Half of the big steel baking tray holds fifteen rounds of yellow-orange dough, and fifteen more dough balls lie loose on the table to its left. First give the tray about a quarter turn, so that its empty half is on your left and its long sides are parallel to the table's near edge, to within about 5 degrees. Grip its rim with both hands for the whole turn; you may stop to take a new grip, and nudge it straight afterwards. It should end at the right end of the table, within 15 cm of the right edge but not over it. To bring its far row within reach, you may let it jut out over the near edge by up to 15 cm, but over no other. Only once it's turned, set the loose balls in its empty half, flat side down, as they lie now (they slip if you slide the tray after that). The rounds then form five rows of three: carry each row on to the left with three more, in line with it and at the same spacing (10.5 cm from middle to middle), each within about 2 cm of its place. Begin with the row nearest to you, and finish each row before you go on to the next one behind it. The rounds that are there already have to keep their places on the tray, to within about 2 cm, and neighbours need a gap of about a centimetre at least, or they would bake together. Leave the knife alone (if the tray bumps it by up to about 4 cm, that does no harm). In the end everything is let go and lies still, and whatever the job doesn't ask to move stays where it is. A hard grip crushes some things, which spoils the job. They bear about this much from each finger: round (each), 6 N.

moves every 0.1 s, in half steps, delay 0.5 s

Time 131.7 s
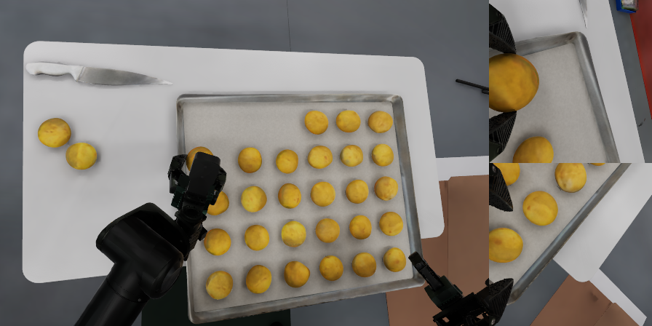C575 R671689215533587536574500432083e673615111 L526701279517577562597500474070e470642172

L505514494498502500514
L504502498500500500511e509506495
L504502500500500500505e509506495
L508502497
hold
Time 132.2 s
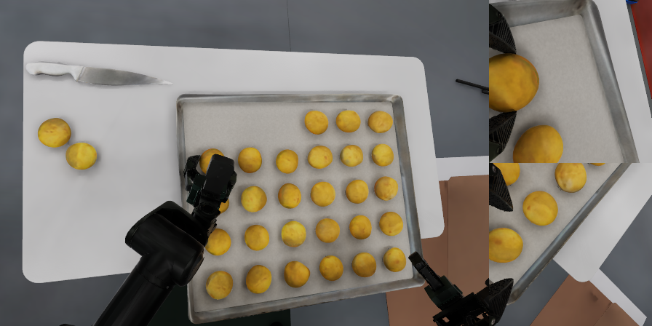C575 R671689215533587536574500432083e673615111 L532714280518577562596500471071e476644174

hold
hold
hold
hold
hold
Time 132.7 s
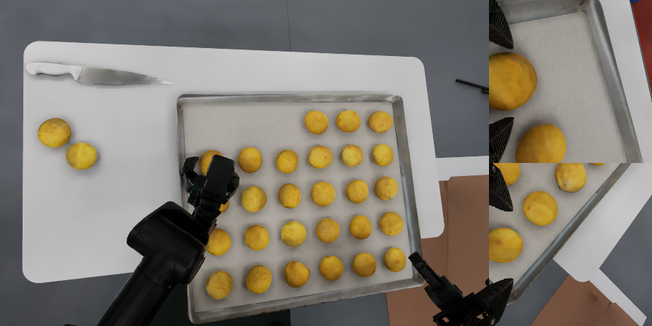C575 R671689215533587536574500432083e673615111 L533715280518577561596500471084e478645174

hold
R480502500500492500500 L500480500
R462504502502486500500 L500460500
R417508504502470502500 L471430505502496500500
R385512505502458502500 L441412508504492500500
R365512505504450502500 L394442512508486501500
R359514505504448502500 L369484508508482499500
R357514505504448504500 L354510498504480500500
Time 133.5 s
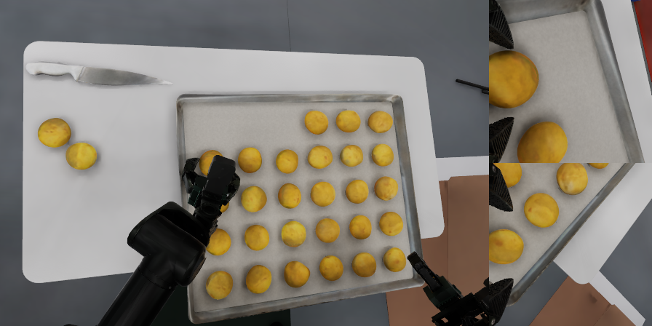C575 R668689215532587539577500436083e673615112 L533712279519577560596500471084e476644173

R357512505504448504500 L359506499504480500500
R359510505504448502500 L359504503506480501500
R359510507504448502500 L357506501506482501500
R359510509504448502500 L353508500504480500500e469490463
R360510511504448502500 L351508500504480500500e477492470
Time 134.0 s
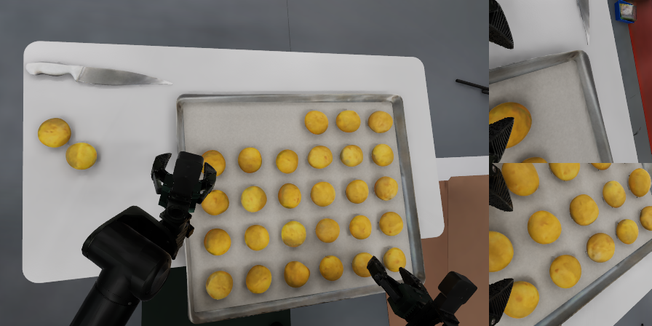C575 R640692217514585550595503469083e675616116 L511702280512575565598500481084e466642168

R360508513506448505500 L359506501504480498500
R360508513506450505500 L357506501504480500500
R360508511506450503500 L396502500504486500500
R358506513506450505500 L428502499502490500500
R360506513506450505500 L468502501
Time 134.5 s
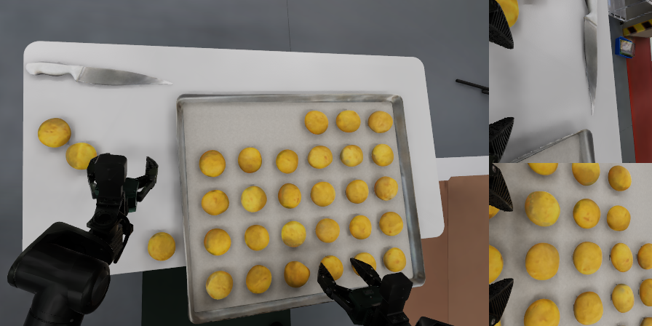C575 R605695217488584553599504515083e674624131 L476703281502572570600500497084e456638159

R362508513506450503500 L486500501
R361508509506448503500 L498496502
R361508509506448503500 L498496502
R365508509506450501500 L498496502
R365510509506450501500 L498496502
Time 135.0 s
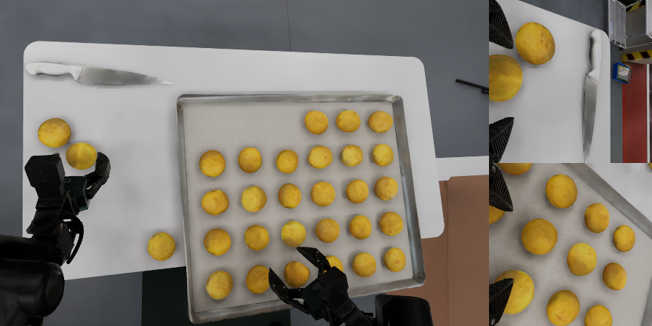C575 R570698219463581545582506557083e662638151 L451705281494570571600499509084e452635155

R365510509506448501500
R367512510506448501500
R372512510506452501500
R378514511508454499500
R413512510506466499500
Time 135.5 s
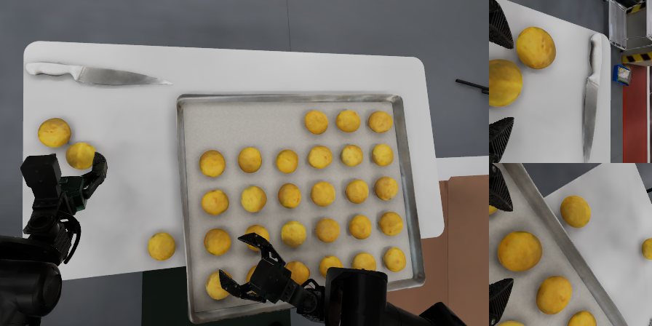C575 R535701221444578526548505588083e644642175 L450705281493570571600500510084e451635155

R443508509504478498500
R477508508502490498500
R492502503
hold
hold
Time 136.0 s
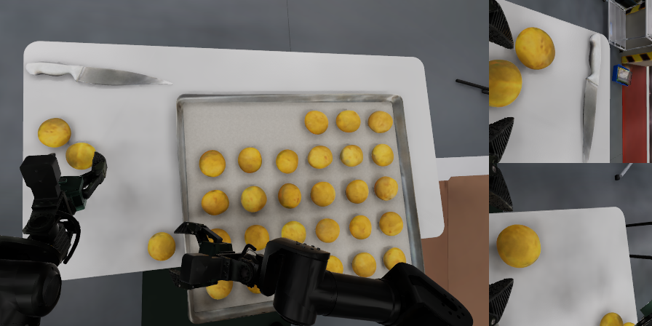C575 R502703222435576503506501600083e621635196 L450704282493570571600500510084e451635155

hold
R498512498 L500514502
R496526496 L502526504
R499544494 L504548500
R500556496 L504558498
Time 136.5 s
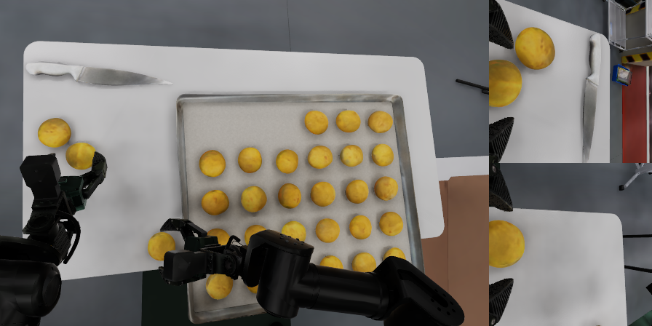C575 R498704223436577500499500600083e615632200 L450704282493570571600500510084e451635155

R502548496 L503552494
R503536494 L502538496
R498520496500500500486 L500520500500500502483
R498512496500500498486 L502512498500500500483
R498504498500500500489 L502508498498500500486
R498500500500500500495 L502506498498500500494
